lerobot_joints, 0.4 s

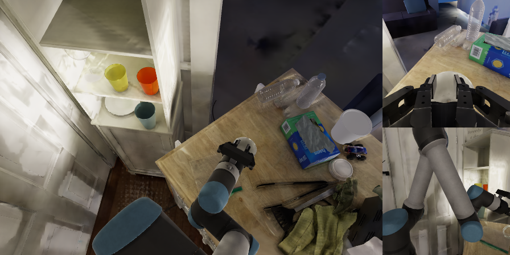R joints -222 -67 133 -215 -79 -6, 554 -262 148, 75 -43 -50, -50 -86 -1, 28. Camera 196 -82 997, 45 0 -89, 0 -100 0
{"j1.pos": -222.3, "j2.pos": -67.2, "j3.pos": 132.8, "j4.pos": -215.2, "j5.pos": -79.4, "j6.pos": -6.0, "grip.pos": 33}

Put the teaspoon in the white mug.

{"j1.pos": -222.6, "j2.pos": -73.4, "j3.pos": 134.1, "j4.pos": -209.9, "j5.pos": -79.2, "j6.pos": -6.2, "grip.pos": 51}
